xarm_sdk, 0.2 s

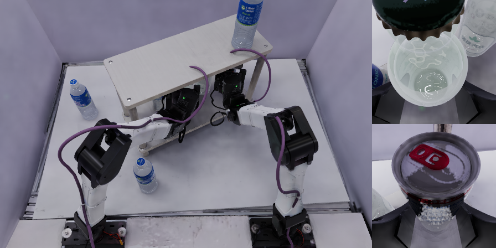R 549 -168 134, 98 -8 -20, -8 -100 -1, 53. L 460 12 131, 94 -2 -35, -4 -100 -4, 61. Camera -169 14 942, 53 -1 -85, -2 -100 0
right.set_servo_cartesian([548.6, -168.0, 133.9, -178.4, -78.5, -6.1])
right.set_gripper_position(507)
left.set_servo_cartesian([460.1, 12.4, 131.1, -172.7, -69.5, -9.1])
left.set_gripper_position(589)

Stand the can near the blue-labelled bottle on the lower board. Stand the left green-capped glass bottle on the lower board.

right.set_servo_cartesian([550.6, -167.2, 121.7, -182.0, -78.5, -1.7])
right.set_gripper_position(109)
left.set_servo_cartesian([467.8, 1.7, 129.6, -178.1, -71.7, -5.9])
left.set_gripper_position(194)
